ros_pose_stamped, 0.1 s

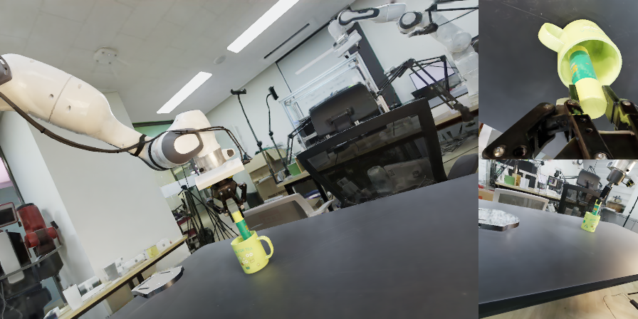R 716 7 165, 16 15 -98, -66 75 1, 30. Camera 177 -497 281, 80 59 5, 55 -71 -44
pose: {position: {x: 0.7165, y: 0.0071, z: 0.1649}, orientation: {x: -0.350, y: 0.930, z: 0.045, w: 0.100}}
gripper: {position: 0.0300}

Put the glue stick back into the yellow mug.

pose: {position: {x: 0.7206, y: 0.0078, z: 0.1390}, orientation: {x: -0.351, y: 0.929, z: 0.041, w: 0.112}}
gripper: {position: 0.0000}
